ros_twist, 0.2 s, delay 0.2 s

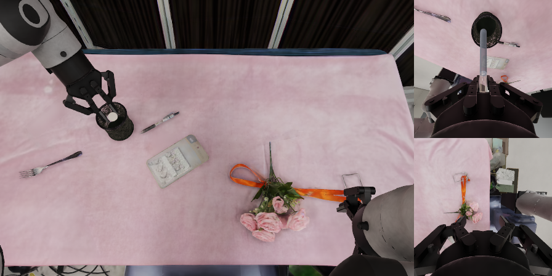R 324 -244 304, -2 -2 -100, -100 -3 2, 85. L 578 264 218, -40 -40 -82, 73 -69 -2, 19. Camera 283 -10 846, 36 4 -93, 7 -100 -2

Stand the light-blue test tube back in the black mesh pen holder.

right_twist: {linear: {x: 0.000, y: 0.000, z: 0.000}, angular: {x: 0.00, y: 0.00, z: 0.00}}
right_gripper: {position: 0.085}
left_twist: {linear: {x: 0.011, y: 0.008, z: -0.048}, angular: {x: -0.01, y: 0.01, z: 0.00}}
left_gripper: {position: 0.000}
